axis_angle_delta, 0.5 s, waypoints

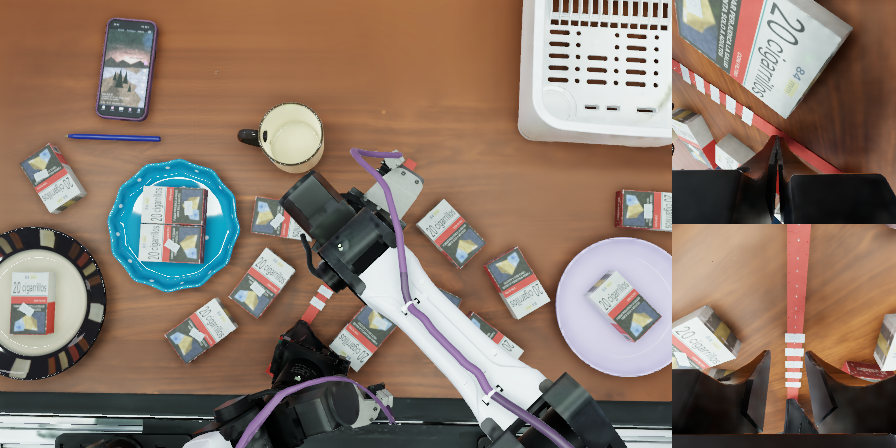R 301 -19 40, 18 -6 -98, -56 -83 -5, 34. L 184 45 15, 44 -29 -85, -83 24 -51, 0. Camera 278 -22 844, 8 2 -100, 0 -100 -2

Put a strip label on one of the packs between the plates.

right position: -0.5 -0.6 -2.6; rotation: -0.62 0.79 -0.04 3.0; gripper: 3.5
left position: -0.1 0.2 -0.2; rotation: 0.26 0.93 0.27 1.2
